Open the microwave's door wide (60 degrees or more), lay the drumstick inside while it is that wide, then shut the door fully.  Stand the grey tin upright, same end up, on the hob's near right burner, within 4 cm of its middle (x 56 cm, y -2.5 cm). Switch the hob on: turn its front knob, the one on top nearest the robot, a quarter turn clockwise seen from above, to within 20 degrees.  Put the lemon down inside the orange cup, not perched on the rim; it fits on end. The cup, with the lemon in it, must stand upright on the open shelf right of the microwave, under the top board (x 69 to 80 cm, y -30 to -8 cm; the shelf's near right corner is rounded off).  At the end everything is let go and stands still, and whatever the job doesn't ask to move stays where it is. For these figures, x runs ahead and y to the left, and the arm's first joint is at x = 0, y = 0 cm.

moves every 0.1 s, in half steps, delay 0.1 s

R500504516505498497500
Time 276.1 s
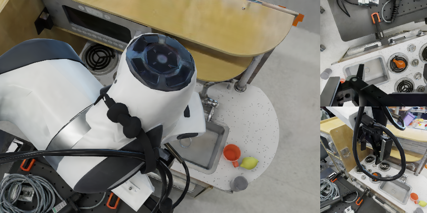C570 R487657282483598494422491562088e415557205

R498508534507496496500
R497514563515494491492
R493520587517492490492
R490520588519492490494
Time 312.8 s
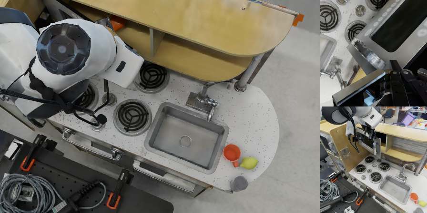C570 R477671349507587550479453586000e421560231

R548510553501508494500
R545508550500508494500
R542508548500508494500
R537508542501508496500
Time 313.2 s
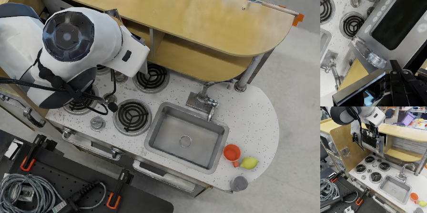C570 R481671354511586550479453586000e424562235

R532510539500506498500
R528510536500506498500
R528510536499506498500
R526510535499506496500
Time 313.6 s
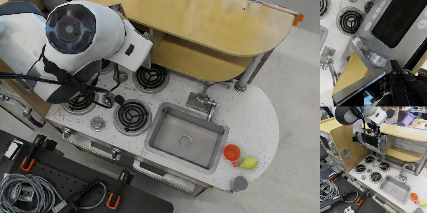C570 R483671357513586550480453586000e425563238

R525510533
R522510528
R521510524
R520508519
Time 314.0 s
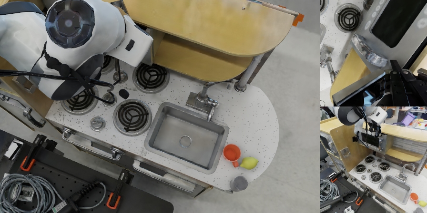C570 R484671359514585550480453586000e425563239

R518508517
R516508517
R516508517
R515508514
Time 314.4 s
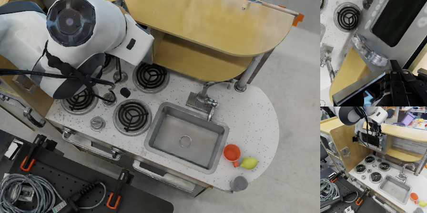C570 R485671360515585550480453586000e426564240

R510508511
R505506505
R503500505
R500496506
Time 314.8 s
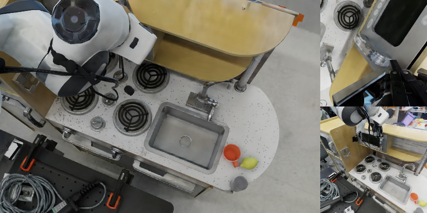C570 R486673360515586549481454586000e426565242

R500496506
R500496506
R493494488
R485492469
R488498439498504501514
R492506409495508505500
R492508393492512506500
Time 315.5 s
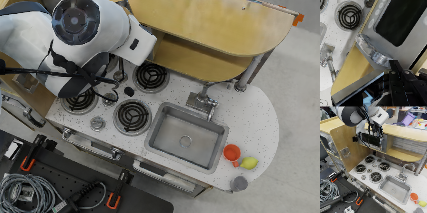C570 R487674358515586548483454587012e426564241

R507518390490518508500
R519526398485522509500
R531536403483524512500
R521530423485518511500
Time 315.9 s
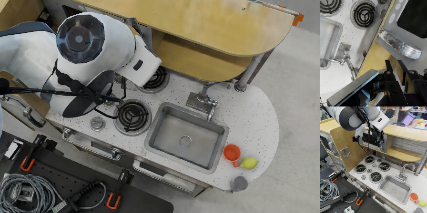C570 R492678346518589542493459591014e426563237

R524534428485520511507
R530540429485524511507
R539550425483526512505
R530540439485520509500
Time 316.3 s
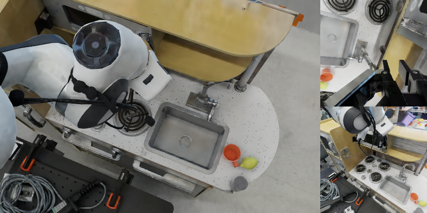C570 R498683337519592533506465593022e428563237

R534542440485522509509
R537542441484524508509
R547546437481528510507
R537536450485522509500
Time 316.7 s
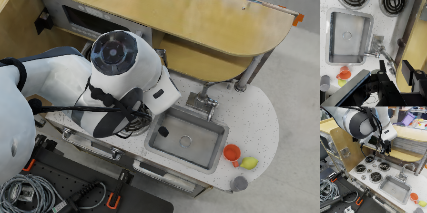C570 R505689329520595524518472594031e430565240

R539538450484522506509
R540542446484524506509
R548548440482528506506
R534538453486522505500
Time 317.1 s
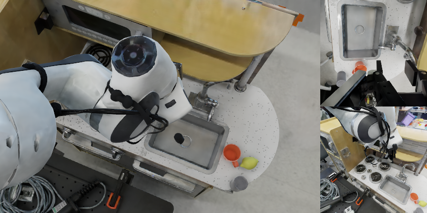C570 R513695322521597515531479593040e433567243

R536540453484522504508
R537544450484524504509
R545548443482528506506
R534540453484522504500
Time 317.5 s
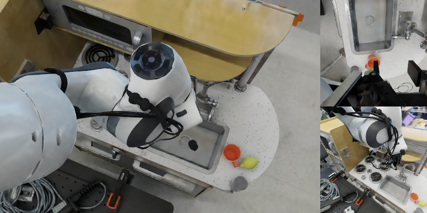C570 R520701314522597506542485589048e436570248

R536544453485522502508
R537546452485524502508
R543552445483526502506
R534544453485522502500
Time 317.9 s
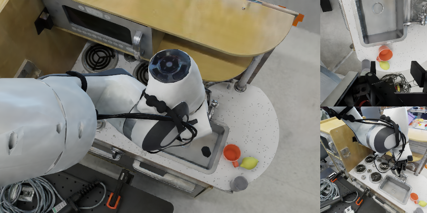C570 R528707307523597497552490585056e439574253

R536546453485520502506
R538550454487522501506
R544556449485524500505
R534548455487520501500
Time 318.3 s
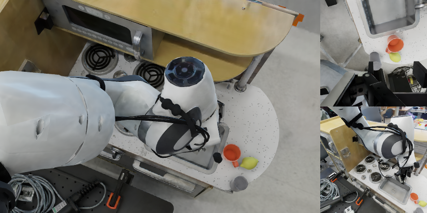C570 R535714301524597489561494579062e442580258

R536554455489518503505
R540558456489518503505
R545564452491520504500
R537554458493516502500
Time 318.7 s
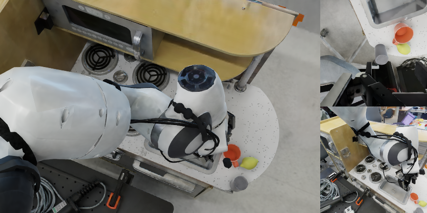C570 R542721295525595482567497574068e446586263

R537560460495514505500
R536566464497514505500
R540574463499514506500
R530564470500512506500
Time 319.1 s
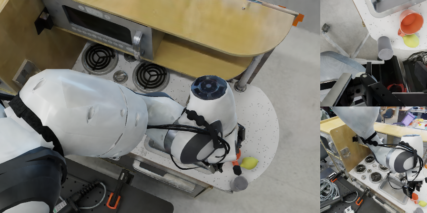C570 R549729289525594476570499571068e451594267

R529566474501510504500
R525562482503508505500
R522560485505508505500
R520554486505508505500
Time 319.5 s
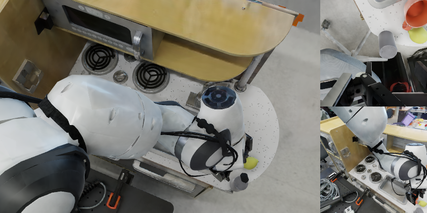C570 R555737285526593473572500569068e455602269

R516548487507508506500
R510538492507508506500
R505532495508508508500
R501528496508506508500
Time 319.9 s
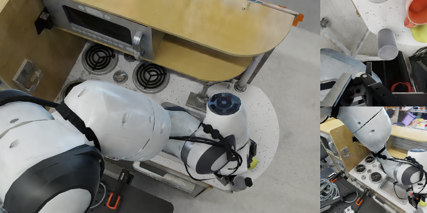C570 R559742283526592472573500568068e458607270

R499526496508506508500
R498526493506506508500
R498526493506506508500
R498526493506506508500
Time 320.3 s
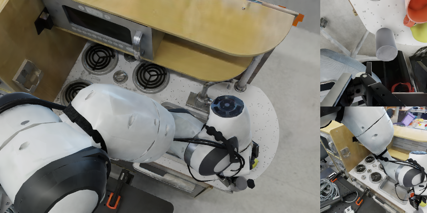C570 R561744283526592472573500568068e460609270

R495522495508506508500
R491518496508506508500
R488514497508506508500
R488512499508506508500
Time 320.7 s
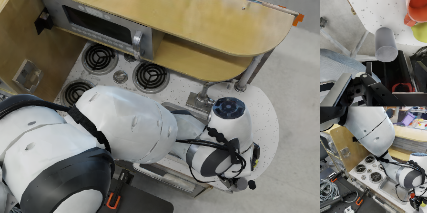C570 R562746282526592471574500568068e461611270

R486510499508506508500
R486510499508506508500
R488508497506504508500
R492502498505500505500
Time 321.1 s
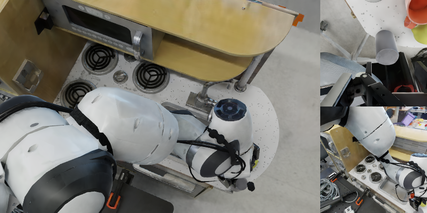C570 R561747282524593473576500565068e462611269

R494498499
R494494500
R495492503
R495492503
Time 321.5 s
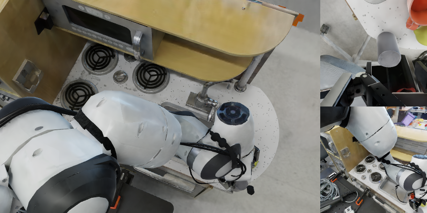C570 R560748282523594474575500566068e463611269

R494494499
R495498497
R493500494
R493500494
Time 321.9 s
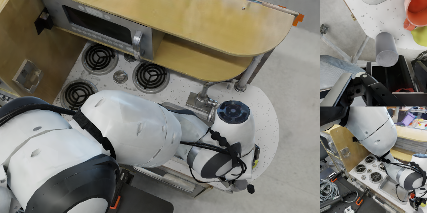C570 R560747282523594475575500566068e462610268

R495500495
R497500497
hold
hold
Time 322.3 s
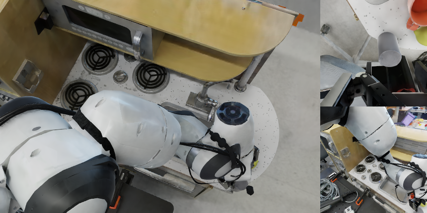C570 R560747282522594474575500566068e462610268

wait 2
R505516497
R508534492
R514548487
R518560486
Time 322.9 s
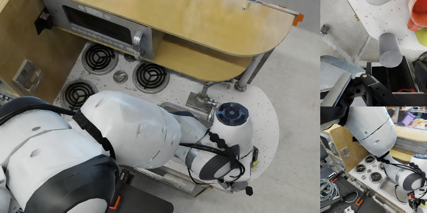C570 R559749281522594475575500566068e463611268

R522562487
R525556492
R528548497
R529540501
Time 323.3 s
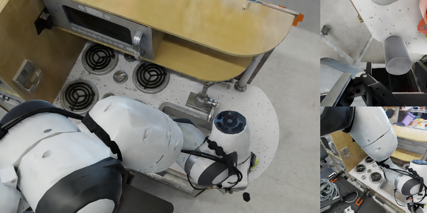C570 R559755278522594474575501566068e464614268

R528538503
R528536503
R526536502
R526538502
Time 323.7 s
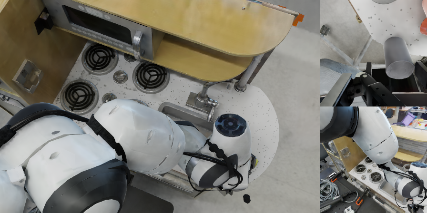C570 R560757278522594474575501566068e466617268

R524532502
R522528503
R521524505
R519520505
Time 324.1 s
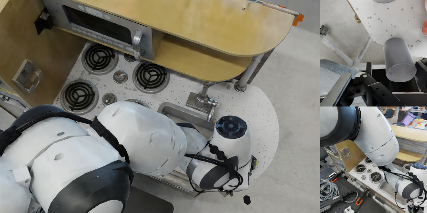C570 R561759277522594474575501566068e467619268

R519520507
R517518504
R514512503
R508506502
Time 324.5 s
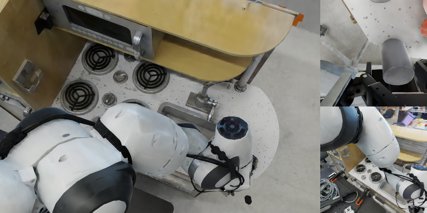C570 R563761278523594475575500566068e467621268

R503500503
hold
R498496501
R496496499
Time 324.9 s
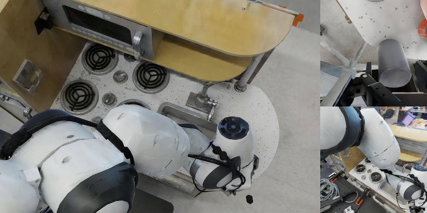C570 R564762278523594475575499566068e468622268

R495496497
R495496497
R495496497
R495496497
R494496499
R496496499
R496496499
R496496499
R496496499
R496496499
R496496499
R496498499
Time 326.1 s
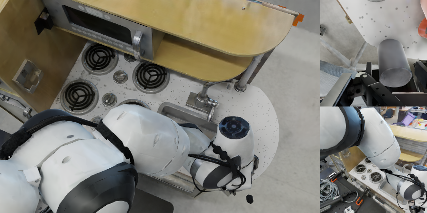C570 R564762278523594475575500566068e468622268

R496498499
R496500499
hold
hold
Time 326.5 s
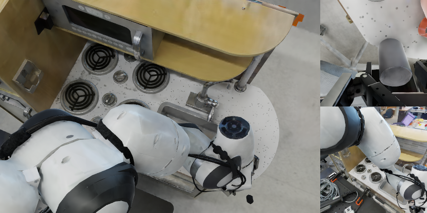C570 R563761278522594475575500566068e468622268

hold
hold
hold
hold
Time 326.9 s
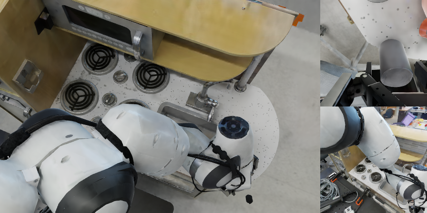C570 R563761278522594474575500566068e468622268

hold
R502500499500500500460
R502500499500500500460
R502500499500500500460
R502500499500500500460
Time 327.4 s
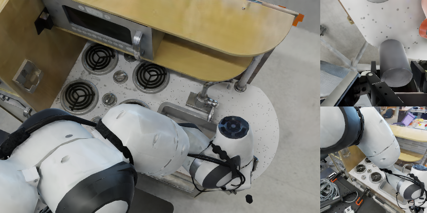C570 R563761278522594474575500566046e468622268

R502500499500500500460
R500500498500500500462
R500500498498500500463
R500500498498500500463
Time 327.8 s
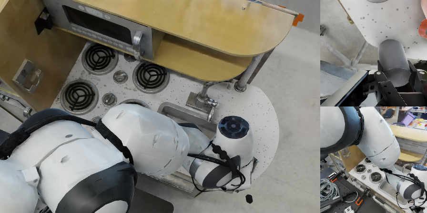C570 R563761278522594475575500566037e467622268

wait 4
R502482499
R502462500
R500422500
R498388501
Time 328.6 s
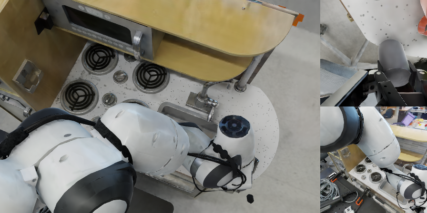C570 R564758278523594474575500566037e466618268

R478364513501494502490
R461354525501490502490
R436384540501482504490
R420418548501478504490
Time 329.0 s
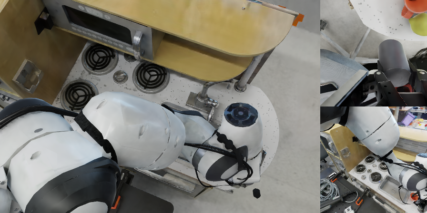C570 R563739282524594476573499569037e461607268

R413448550500474502490
R434472531498480501490
R442478533499478498490
R449478539499476496490
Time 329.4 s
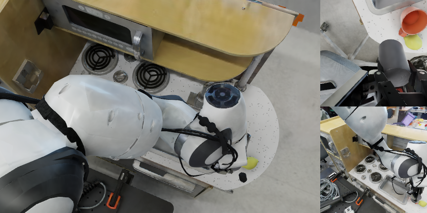C570 R551733290523595478566502575037e453598268

R445472548501472496490
R457474539501478496490
R454474544501476496490
R451474546501474494490
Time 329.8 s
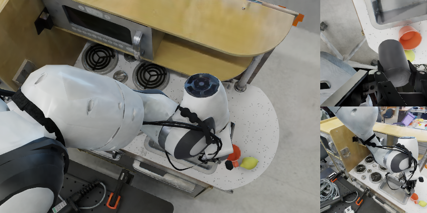C570 R542731297525595480557502582037e448594269

R443474554501470494490
R455478540501476496490
R450482543503474497490
R448484545503472497490
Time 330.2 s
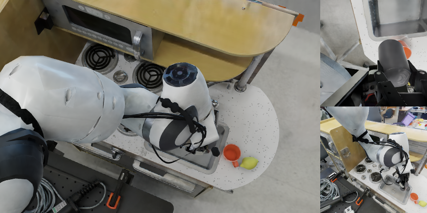C570 R533729304527595483548502588037e443591269

R440488551503468497490
R452490542503474497490
R446494544503472497490
R441500545503470497490
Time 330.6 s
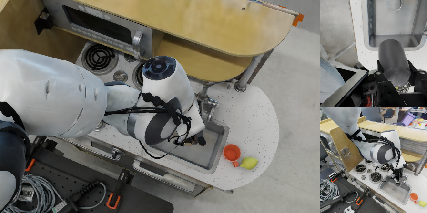C570 R525729311529595486536502593037e438589270

R432504551503466497490
R446502542503472497490
R442508541504472499490
R440512543504468499490
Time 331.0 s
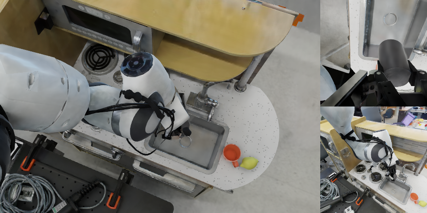C570 R515731316531595490524503597037e434588271

R433518547504464499490
R447512538504472499490
R443518539504472499490
R440522541504468499490
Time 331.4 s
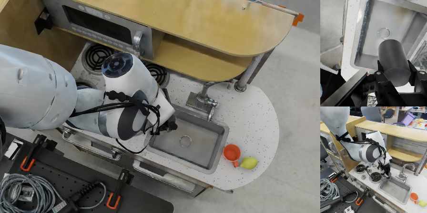C570 R506734321531595495510502599037e430588272

R431530545505464497490
R448526536505472497490
R445532540505470497490
R444538544503468497490
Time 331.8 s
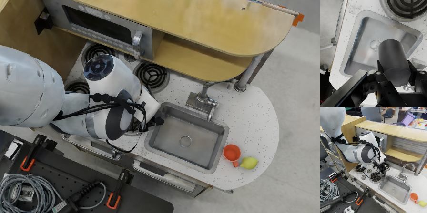C570 R496737326531595500496502600037e427589274

R434542547503464497490
R449536541503472497490
R447542540505472497490
R449544541505470495490
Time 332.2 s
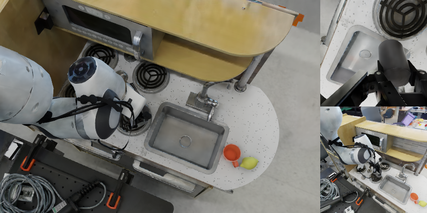C570 R486742330531595504483502598037e423592277

R449546541505470495490
R461540533503476497490
R477542527503482497490
R492540525503486497490
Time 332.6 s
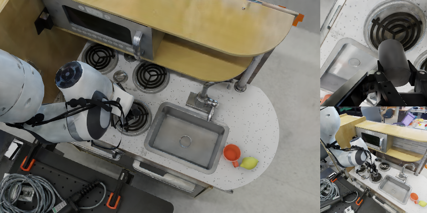C570 R478747333531595507473502596037e419596280

R500540525505488497490
R501540527505490497490
R501532527505490497490
R501530527505492497490
